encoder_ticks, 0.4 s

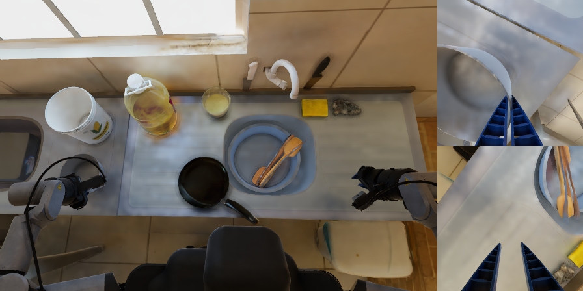R joints -92 -120 92 -107 64 -67 -40, 308 -437 110, 18 17 -97, 70 67 24, 30. L joints -88 122 -100 -100 -74 -62 -20, 260 560 82, 15 7 -99, -89 -42 -17, 4. Camera 150 -15 1054, 29 7 -95, 2 -100 -7
1003,683,3100,835,2775,1287,1595,30,1052,3434,910,907,1207,1339,1823,4

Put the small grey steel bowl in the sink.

1003,683,3100,835,2775,1287,1595,30,1049,3437,914,907,1206,1339,1822,0
